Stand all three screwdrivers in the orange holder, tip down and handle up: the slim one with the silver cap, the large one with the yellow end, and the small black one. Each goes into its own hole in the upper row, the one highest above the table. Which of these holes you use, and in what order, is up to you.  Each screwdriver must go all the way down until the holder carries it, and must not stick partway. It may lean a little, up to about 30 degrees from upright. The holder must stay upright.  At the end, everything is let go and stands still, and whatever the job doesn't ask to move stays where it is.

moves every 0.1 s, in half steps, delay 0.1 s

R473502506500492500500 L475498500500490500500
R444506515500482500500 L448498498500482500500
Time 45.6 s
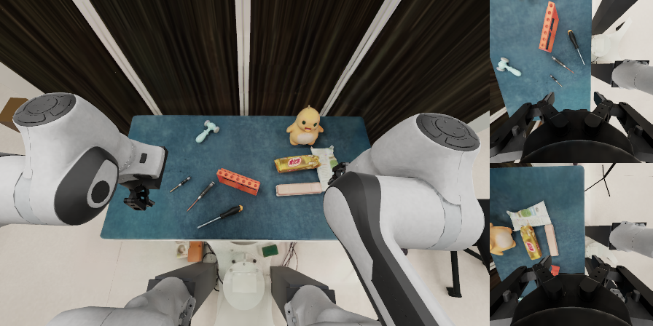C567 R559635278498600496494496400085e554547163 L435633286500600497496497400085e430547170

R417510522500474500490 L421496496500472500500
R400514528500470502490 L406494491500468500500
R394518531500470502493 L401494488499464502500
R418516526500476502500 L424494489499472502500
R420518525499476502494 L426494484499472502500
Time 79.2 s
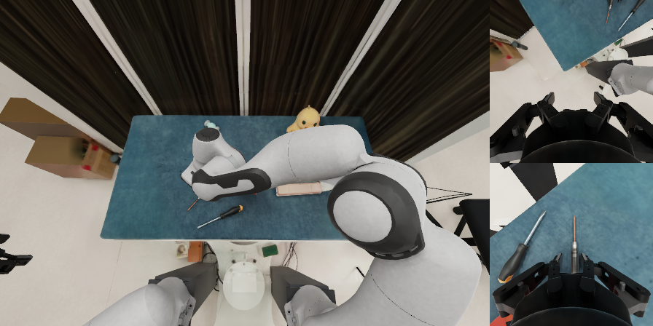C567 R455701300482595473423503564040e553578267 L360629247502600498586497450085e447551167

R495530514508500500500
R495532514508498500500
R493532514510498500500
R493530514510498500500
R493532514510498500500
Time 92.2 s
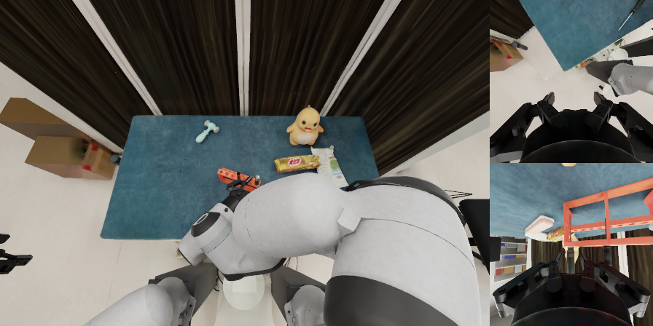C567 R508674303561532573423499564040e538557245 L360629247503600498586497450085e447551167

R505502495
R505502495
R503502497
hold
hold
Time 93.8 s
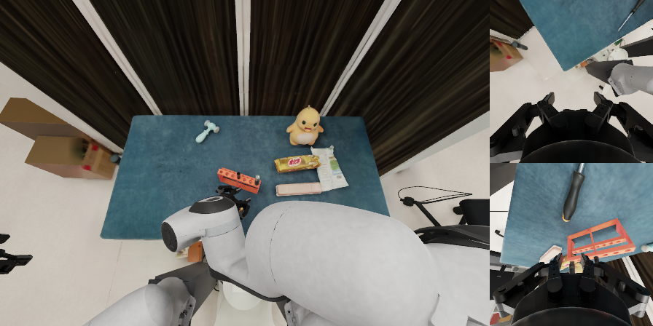C567 R494677290544581539435499576041e545546227 L360629247503600498586497450085e447551167

R471526472466512537506
R468530470466512539505
R468532468466510539500
R466536469464510541500
R463538466463510544500
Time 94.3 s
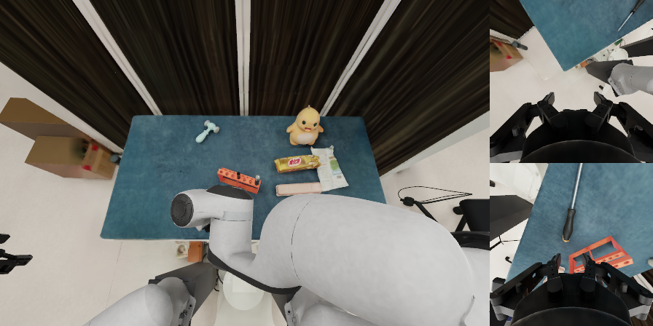C567 R488682286524595520442498581047e550546229 L360629247503600498586497450085e447551167

R461540466462512546500
R459540464462512548500
R469528472469508536500
R469526472472506537500
R469524474472506537500
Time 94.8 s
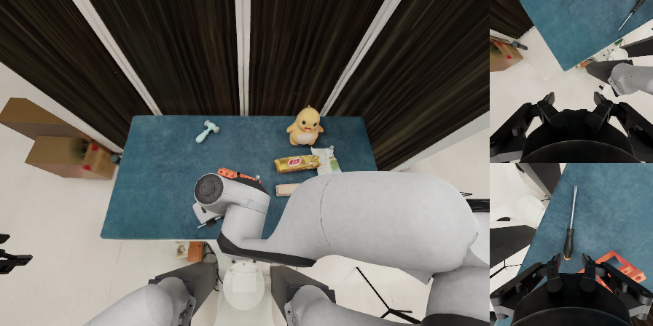C567 R484688282505600504448499586047e558550236 L360629247503600498586497450085e447551167

R472520478475506535500
R477520481475506535500
R477518483477506534500
R479516482478506536500
R482512484480504529500
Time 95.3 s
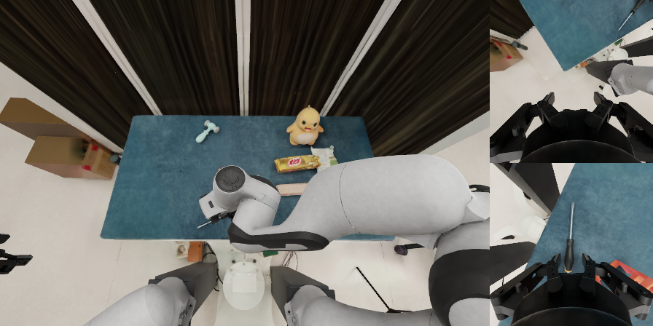C567 R480691280487599494454499589047e568556244 L360629247503600498586497450085e447551167

R482512486479504534500
R480512486479506540500
R483510488480506538500
R487506489485502530500
R487500489489500521500
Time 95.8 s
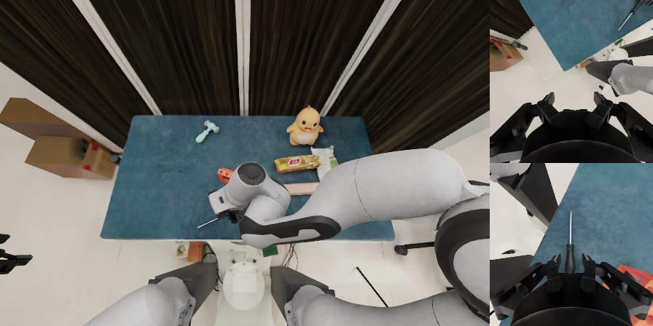C567 R480695279470594486458501591047e577563250 L360629247503600498586497450085e447551167

R486494491493498514500
R486492493496496509500
R489492496498496509500
R491492498497496507500
R494492499
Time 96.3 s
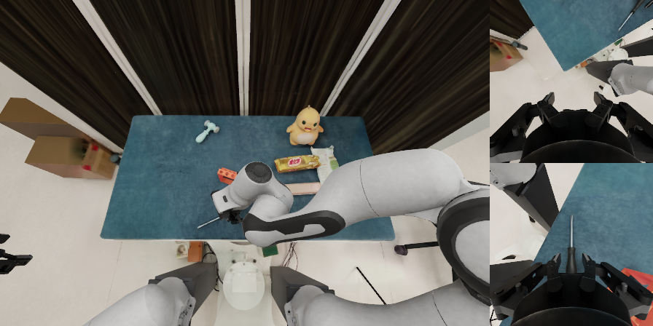C567 R478694278466593483458501591047e581566252 L360629247503600498586497450085e447551167

R496494501
hold
hold
hold
R504502501
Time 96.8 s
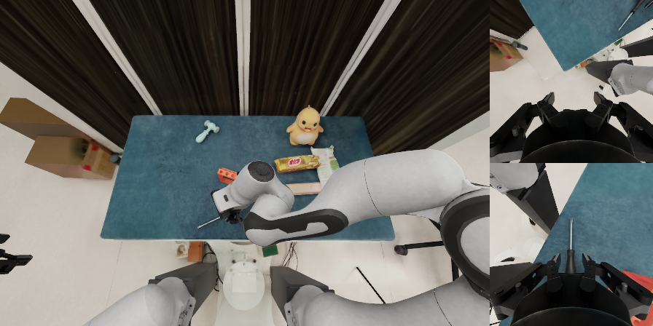C567 R477693278463591483457500590047e583567252 L360629247503600498586497450085e447551167

R504502501
R505502503
R503502503
hold
hold
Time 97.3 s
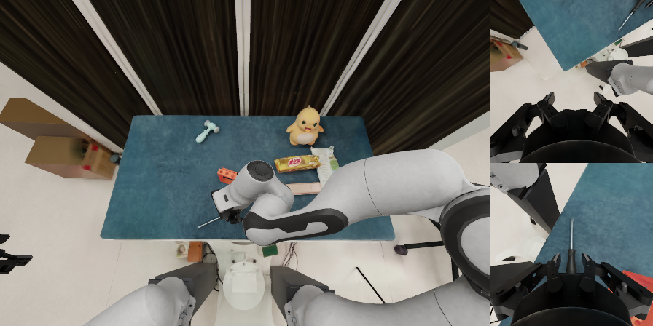C567 R478694278464592482457501590047e583568253 L360629247503600498586497450085e447551167

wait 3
R500506500502502500500
R500512500502504500500
R500516500502506500500
R500522498504508499500
R498524500504508499500
R496524501504506499500
R497522503504504499500
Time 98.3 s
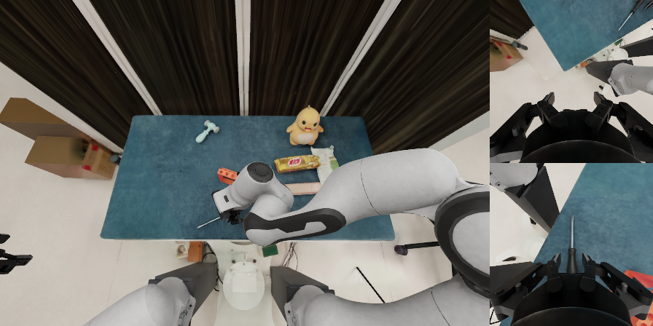C567 R478697277465592482458502591047e581568254 L360629247503600498586497450085e447551167

R497522505504504501500
R497518507504506501500
R496518507504506501500
R496520507504506501500
R496516507504504501500
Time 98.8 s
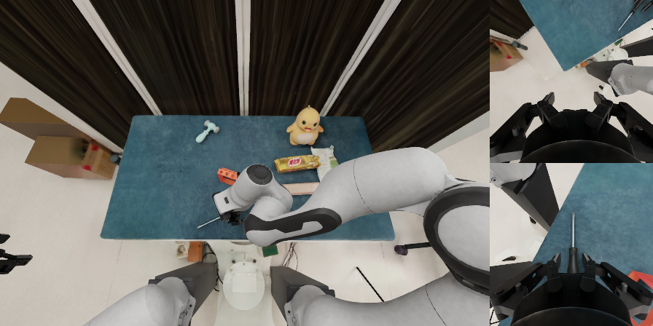C567 R479700277466592482458502591047e579569255 L360629247503600498586497450085e447551167

R493518506504504501500
R493518506505504503500
R493516506505506503500
R493518506503506503500
R493520506502504501500
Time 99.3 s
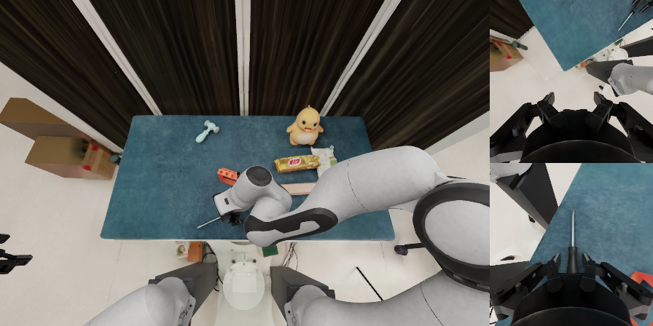C567 R479702277466592483458502591047e578569257 L360629247503600498586497450085e447551167

R493518506
R491518504503504503500
R490520502503506503500
R500500500500500500500
R500500500
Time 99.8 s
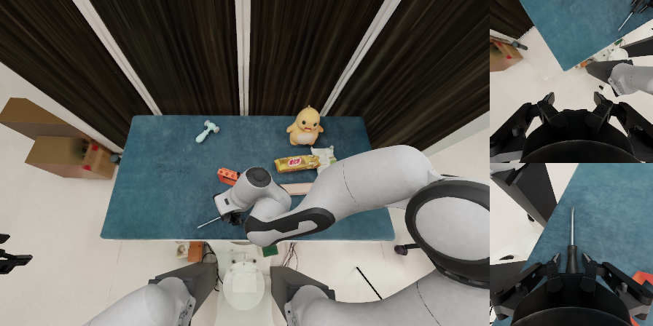C567 R479704278467593483458501591047e577570257 L360629247503600498586497450085e447551167

R502498500
hold
R500500500500500502460
R500500500500500502460
R501500498500500502460
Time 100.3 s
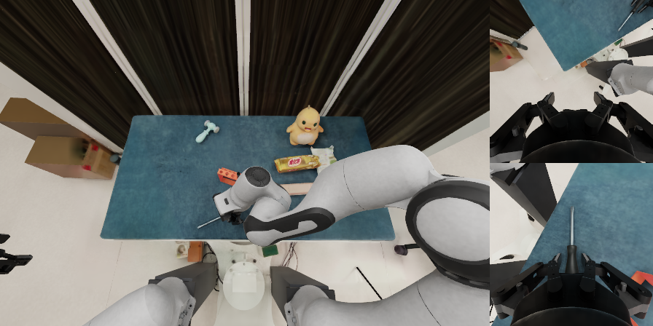C567 R478703279467593484458501591029e577570257 L360629247503600498586497450085e447551167

R504504489498500500466
R505504486498500500476
R505504486498500500479
R505504486498500500479
R505504486498500500479
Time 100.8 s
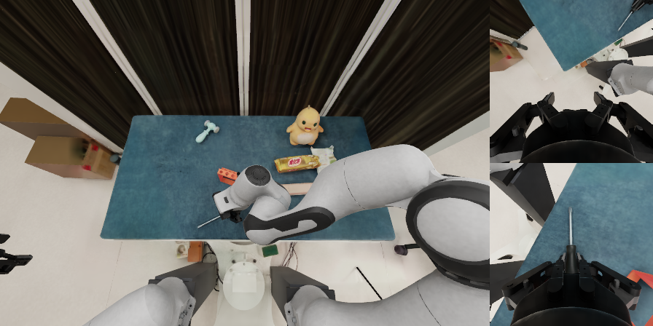C567 R479703279467593484458501591021e577568256 L360629247503600498586497450085e447551167

R505504486
R505504486
R505504486
R505504486
R505504486
R505504486
R505504486
R505504486
R505504486
R505504486
R505504486
R505504486
R504476489501496494490
R504446491505492486490
R503418503512486474490
R501398522520482464490
R502392534527480457490
R500390545532478453490
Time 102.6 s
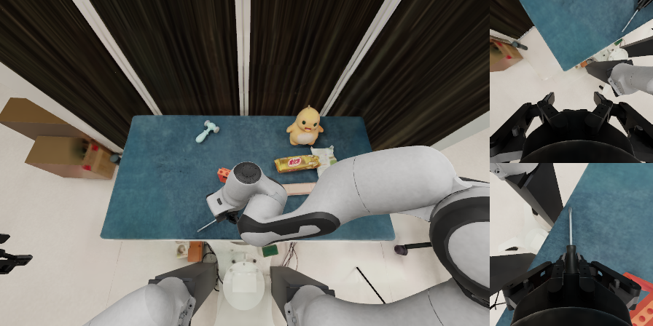C567 R478692278480597485449503586021e575562250 L360629247503600498586497450085e447551167

R498390554537476454490
R497392558537476454490
R496394563537476456490
R493396565537478458490
R489398566538476462490
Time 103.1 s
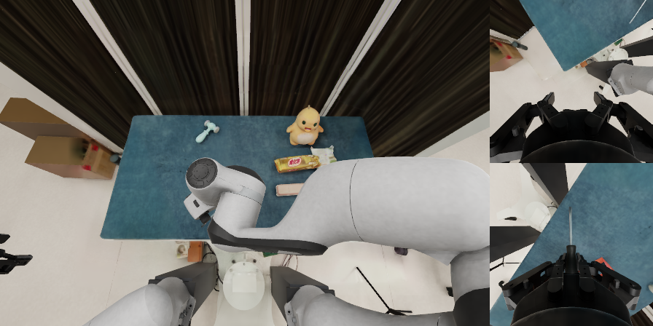C567 R478675285508600504436502577021e563551237 L360629247503600498586497450085e447551167

R483398566538476462490
R479402567543474463490
R475404570545472463490
R475408568547472464490
R475412568548472466490
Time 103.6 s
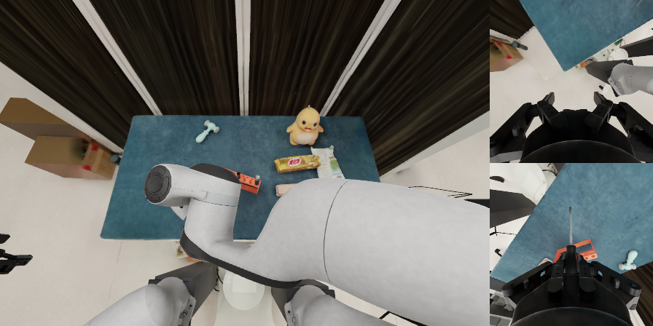C567 R477660296528591531424502564021e551545226 L360629247503600498586497450085e447551167

R476416565548472468490
R478420565548472470490
R477428559549474472490
R476434555552474476490
R475448543547478481490
